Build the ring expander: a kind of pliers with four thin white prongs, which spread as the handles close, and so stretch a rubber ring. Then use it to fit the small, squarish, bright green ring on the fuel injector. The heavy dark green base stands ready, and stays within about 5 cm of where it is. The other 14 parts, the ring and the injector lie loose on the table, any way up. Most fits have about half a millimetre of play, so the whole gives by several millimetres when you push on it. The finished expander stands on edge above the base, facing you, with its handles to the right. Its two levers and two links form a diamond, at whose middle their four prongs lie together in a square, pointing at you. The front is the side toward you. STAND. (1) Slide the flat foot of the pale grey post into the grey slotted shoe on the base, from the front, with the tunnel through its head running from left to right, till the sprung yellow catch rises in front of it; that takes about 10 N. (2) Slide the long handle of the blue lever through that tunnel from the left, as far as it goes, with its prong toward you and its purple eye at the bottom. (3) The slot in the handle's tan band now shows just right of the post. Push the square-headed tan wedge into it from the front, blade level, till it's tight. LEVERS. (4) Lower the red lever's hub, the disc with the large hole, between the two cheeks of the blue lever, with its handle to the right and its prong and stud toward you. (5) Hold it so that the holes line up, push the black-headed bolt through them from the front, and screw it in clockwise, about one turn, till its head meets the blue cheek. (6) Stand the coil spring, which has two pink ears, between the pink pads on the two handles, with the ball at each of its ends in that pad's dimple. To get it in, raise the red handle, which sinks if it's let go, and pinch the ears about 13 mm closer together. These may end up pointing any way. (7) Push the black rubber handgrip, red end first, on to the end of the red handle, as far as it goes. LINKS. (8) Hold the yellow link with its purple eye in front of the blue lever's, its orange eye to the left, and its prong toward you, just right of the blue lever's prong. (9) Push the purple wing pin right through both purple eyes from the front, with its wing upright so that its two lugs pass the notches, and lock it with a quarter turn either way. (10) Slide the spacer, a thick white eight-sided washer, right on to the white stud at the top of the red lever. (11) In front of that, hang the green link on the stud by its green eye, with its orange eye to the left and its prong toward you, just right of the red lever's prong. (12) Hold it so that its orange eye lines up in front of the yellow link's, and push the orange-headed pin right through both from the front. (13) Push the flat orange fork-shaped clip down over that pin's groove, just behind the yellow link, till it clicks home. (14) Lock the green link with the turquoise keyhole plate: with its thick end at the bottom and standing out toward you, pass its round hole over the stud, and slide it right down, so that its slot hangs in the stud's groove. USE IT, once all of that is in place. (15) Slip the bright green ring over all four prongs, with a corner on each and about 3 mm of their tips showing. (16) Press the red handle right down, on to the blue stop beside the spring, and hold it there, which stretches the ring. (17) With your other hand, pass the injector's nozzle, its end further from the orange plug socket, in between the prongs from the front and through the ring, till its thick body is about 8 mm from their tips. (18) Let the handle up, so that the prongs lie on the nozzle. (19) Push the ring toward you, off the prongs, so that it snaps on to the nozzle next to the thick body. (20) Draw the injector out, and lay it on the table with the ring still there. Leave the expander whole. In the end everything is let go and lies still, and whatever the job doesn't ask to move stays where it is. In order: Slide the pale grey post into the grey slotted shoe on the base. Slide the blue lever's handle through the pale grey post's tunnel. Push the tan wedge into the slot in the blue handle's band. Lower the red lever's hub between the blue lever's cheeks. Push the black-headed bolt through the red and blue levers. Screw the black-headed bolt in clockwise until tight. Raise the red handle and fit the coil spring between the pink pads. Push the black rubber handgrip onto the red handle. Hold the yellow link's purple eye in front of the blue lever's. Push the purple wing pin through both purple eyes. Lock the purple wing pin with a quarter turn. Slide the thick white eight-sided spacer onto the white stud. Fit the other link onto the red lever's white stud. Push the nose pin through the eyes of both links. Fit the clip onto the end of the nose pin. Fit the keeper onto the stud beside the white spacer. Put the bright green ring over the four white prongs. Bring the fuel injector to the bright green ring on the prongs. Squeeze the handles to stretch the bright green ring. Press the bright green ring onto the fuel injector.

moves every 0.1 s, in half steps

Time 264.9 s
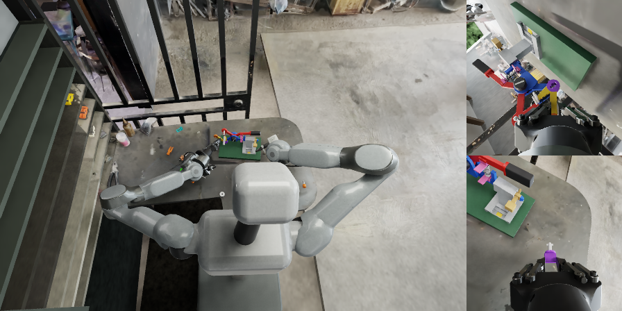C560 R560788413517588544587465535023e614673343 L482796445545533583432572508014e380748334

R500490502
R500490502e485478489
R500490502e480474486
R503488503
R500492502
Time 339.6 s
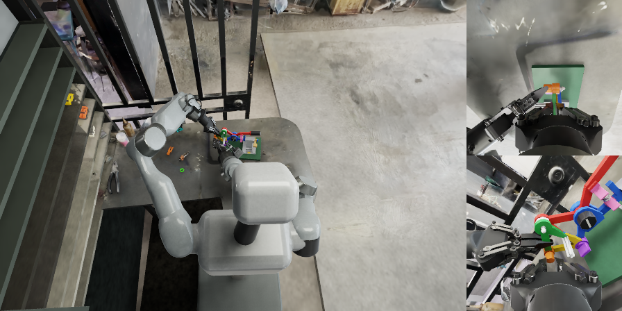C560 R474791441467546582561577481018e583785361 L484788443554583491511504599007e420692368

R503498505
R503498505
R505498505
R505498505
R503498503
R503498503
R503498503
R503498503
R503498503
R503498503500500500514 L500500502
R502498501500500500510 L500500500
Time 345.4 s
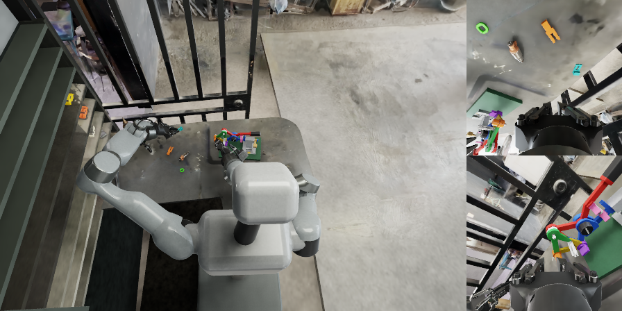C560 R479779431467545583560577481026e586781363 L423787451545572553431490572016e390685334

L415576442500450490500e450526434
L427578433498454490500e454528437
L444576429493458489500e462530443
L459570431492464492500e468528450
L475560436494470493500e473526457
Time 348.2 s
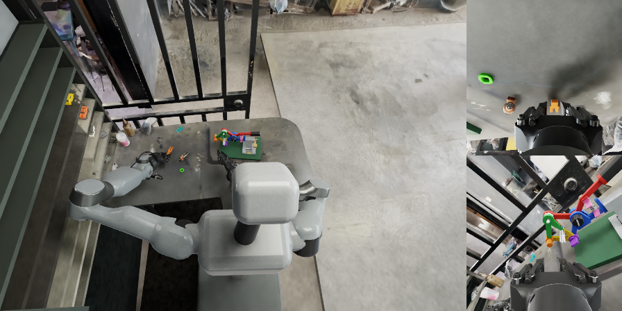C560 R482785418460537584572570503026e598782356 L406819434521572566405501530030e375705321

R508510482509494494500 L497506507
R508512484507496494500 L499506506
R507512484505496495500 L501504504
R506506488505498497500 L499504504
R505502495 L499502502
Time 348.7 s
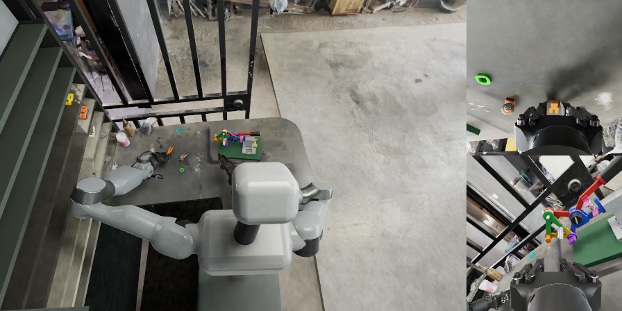C560 R483787414459534585574566510026e602782354 L406820435521572566405501530030e375705322

hold
L499500502498500500470
L499500502498500500470
L500500502500500500481
L500502498500500500488
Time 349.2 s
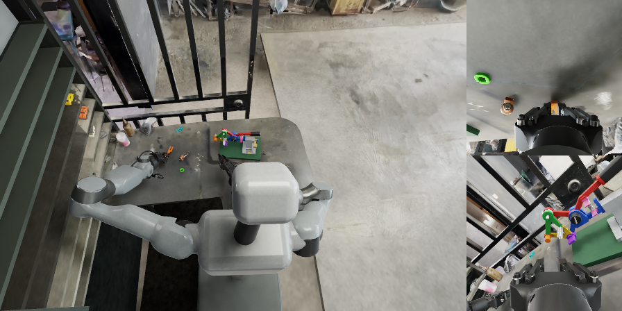C560 R483787414459533585574566510026e602782353 L406820436521572566405500530014e376705323

L500500500500500500488
L500500500500500500488
L500494500
L500488500
L500486500
Re500510490 L502488500
Re498512490 L501490498
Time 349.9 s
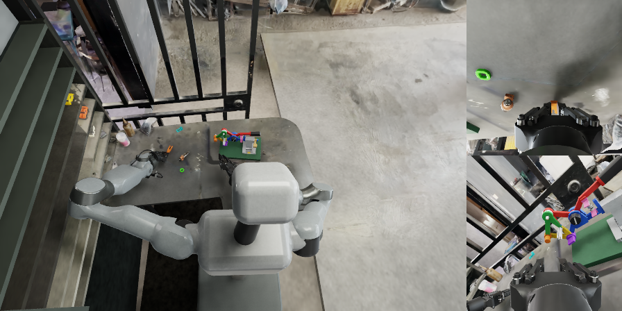C560 R483787414459533585574566509026e602783353 L406818436521572566404500529014e375704321

L502490500
L502490500
L502490500
L504490499
L503490497
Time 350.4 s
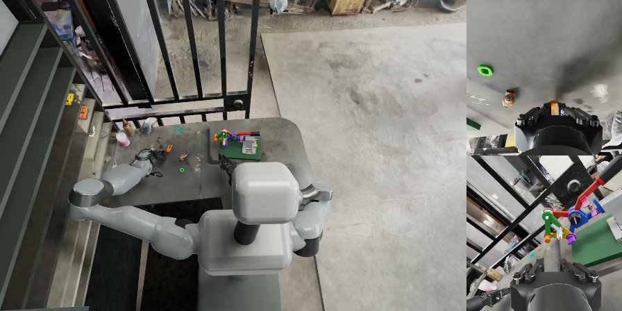C560 R483787414459533585574566510026e602783352 L406816436521572566404500530014e375703320

L501490498
L500492500
L502494500
Re498510490 L502492500
Re497512488 L502490500
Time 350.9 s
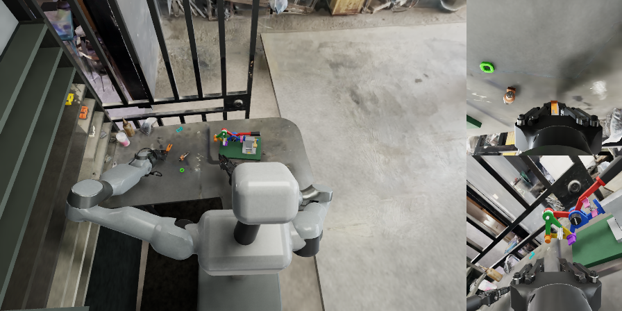C560 R483787414459533585574566510026e602784351 L406814436521572566404500530014e375702319

L502492500
L501496498
L501500498
hold
hold
L511494502498492490490
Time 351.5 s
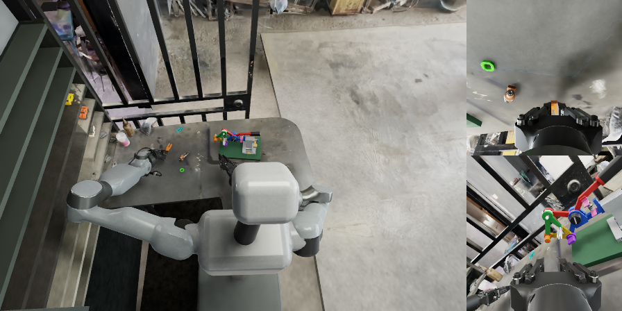C560 R483787414459533585574566510026e601785351 L406813436521572566404502528014e375702318

L519488502494482483490
L524482507493476479490
L527478508494474475490
L527478508494474475490
L526480504492474475490
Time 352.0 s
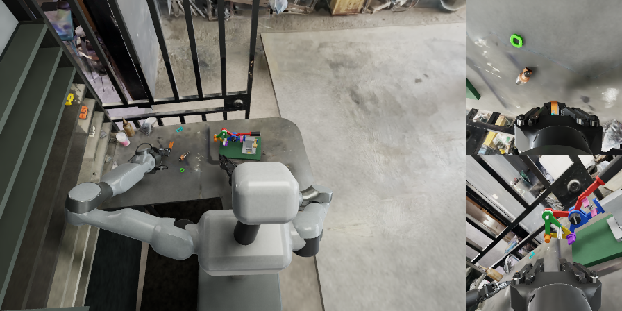C560 R483787414459533585574566510026e601785351 L411809437521572566403524505014e374704316

L528478506492474473490
L526480506492474473490
L526482506492474475490
L526482504492474475490
L526480504492474475490
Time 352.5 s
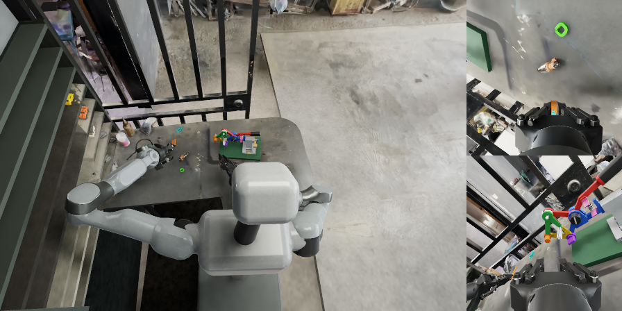C560 R483787414459533585574566510026e601785351 L418804438522572566414546478014e374705316

L524480505492472475490
L526482504492474475490
L528482504490474476490
L526482504490474476490
L528480506492474475490
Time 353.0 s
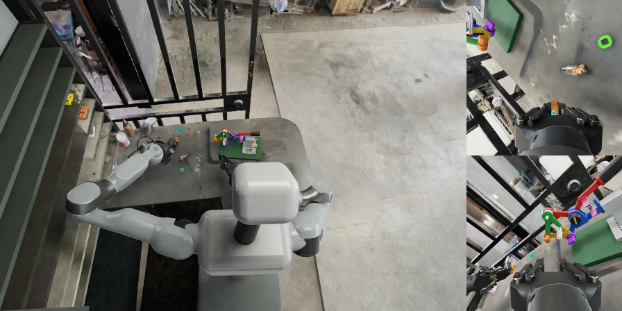C560 R483787414459533585574566510026e601785351 L424799439522572565436561454014e374705318

L526482504492474475490
L528482504492474475490
L526482504490474476490
L527484502490474476490
L528482504490474476490
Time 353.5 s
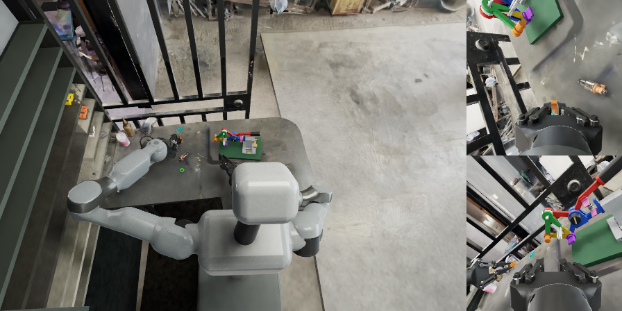C560 R483787414459533585574566510026e601785351 L430794440523572565466569436014e374705320

L530484503490474476490
L528480506492474475490
L528482504490474476490
L528482504490474476490
L530482505492474475490
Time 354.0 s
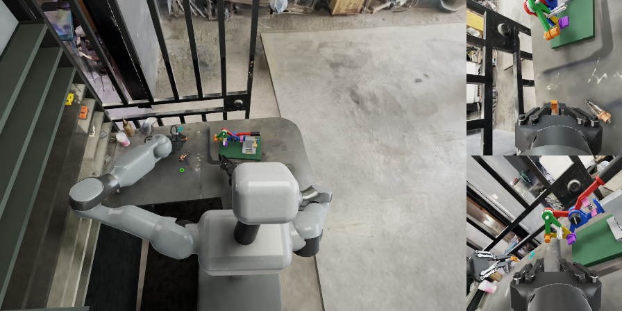C560 R483787414459533585574566510026e601785351 L437789441523573565501566425013e375705322

L517490502495486487490
L508498500
hold
hold
L511494502495488489490
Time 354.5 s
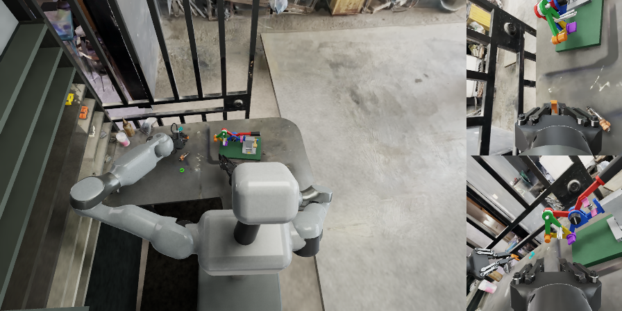C560 R483787414459533585574566510026e601785351 L439789441524573564508564424013e376706324

L521486503491476478490
L527480508492474475490
L527480508492472475490
L526482506490472476490
L528482506490474476490e510484516
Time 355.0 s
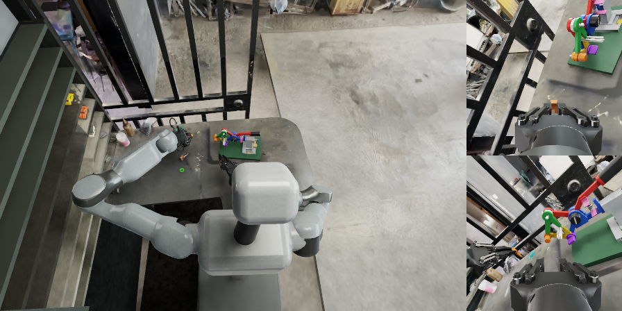C560 R483787414459533585574566510026e601785351 L445785442524573564538553424013e376707326

L529482508492474475490e512478516
L524482507493474477490
L522484507491474478490
L526484506491476478490e514480517
L518488506495484487490e515468513
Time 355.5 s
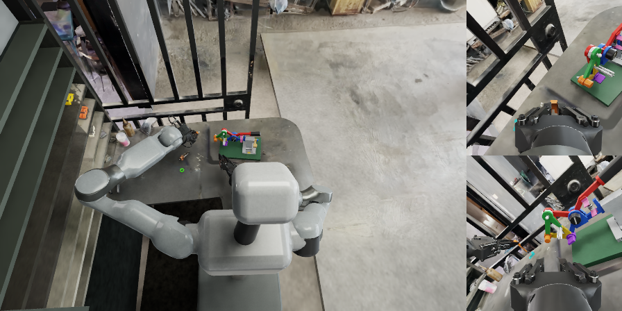C560 R483787414459533585574566510026e601785351 L453781443526573563567533434013e379703330

L512486507495484489490
L518488506492478481490
L515488505494484485490
L517490504494484485490e519462510
L522490505492478481490e526452513
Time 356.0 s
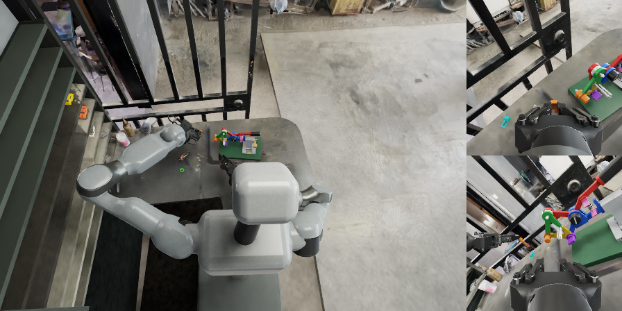C560 R483787414459533585574566510026e601785351 L458778444527573562582517445013e382698333

L512488507495484489490
L512490507495484487490
L518490506494480483490e519470510
L518490506494484485490e523462509
L512490506495484489490
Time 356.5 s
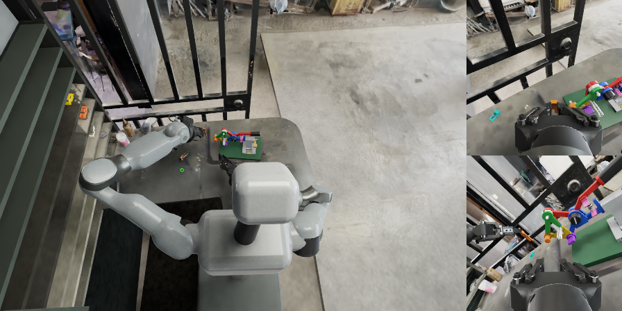C560 R483787414459533585574566510026e601785351 L463775445527573562591502459013e387691336

L512492507495484487490
L518492506495486487490
L512496506496488491490e516478508
L511496504496490491490e518474506
L509496504496490491490
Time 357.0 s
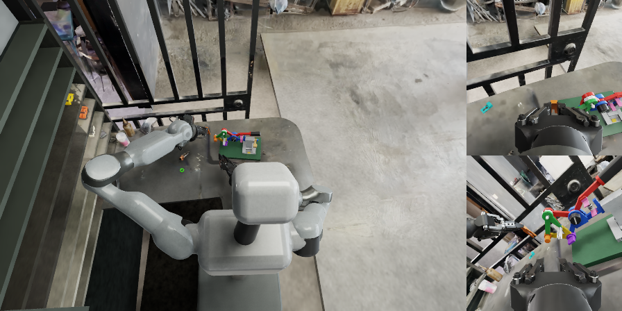C560 R483787414459533585574566510026e601785351 L467774446527574562595490470013e390688338

L508496506498488492490
L509498504498490492490
L511500502496492493490
L511500502497494495490e510490506
L509500504497494495490e512490506
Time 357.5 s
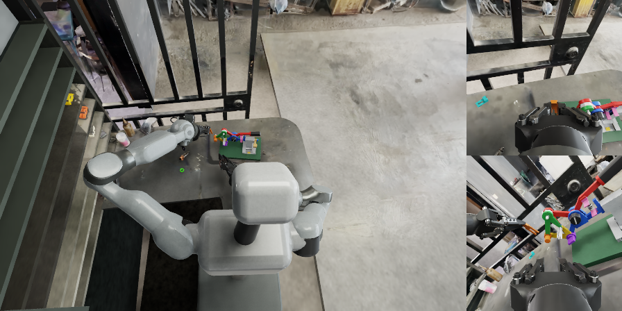C560 R483787414459533585574566510026e601785351 L469774446527573562596483478014e391687339

L507500503496492493490
L505500505498490492490
L507502504498492492490
L509504502496492493490
L509504502496492493490
